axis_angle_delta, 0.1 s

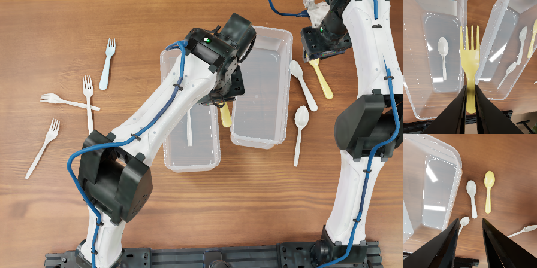R 466 -256 144, 3 0 -100, 18 -98 0, 38. L 359 -22 161, 13 -16 -98, 11 -98 18, 13. Camera 39 55 899, 30 -4 -95, -4 -100 3

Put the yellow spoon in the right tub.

right position: 0.9 -5.1 -6.3; rotation: -0.11 0.45 0.89 5.5; gripper: 3.9
left position: 1.0 -5.4 0.9; rotation: -0.13 -0.51 -0.85 10.3; gripper: 0.0
